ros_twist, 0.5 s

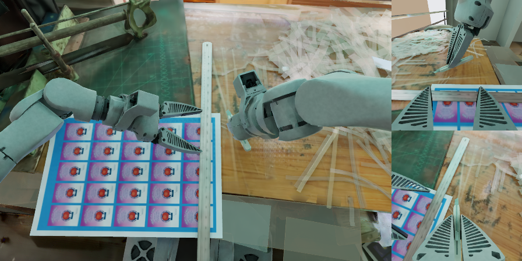R 537 -83 65, 31 20 -93, 45 -89 -4, 14. L 512 17 57, 9 -84 -53, -99 -11 0, 103. Camera 206 -48 802, 38 8 -92, 12 -99 -4

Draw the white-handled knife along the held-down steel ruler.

right_twist: {linear: {x: -0.011, y: 0.032, z: 0.005}, angular: {x: -0.04, y: 0.17, z: -0.12}}
right_gripper: {position: 0.000}
left_twist: {linear: {x: 0.000, y: -0.012, z: -0.016}, angular: {x: 0.00, y: 0.00, z: 0.00}}
left_gripper: {position: 0.103}
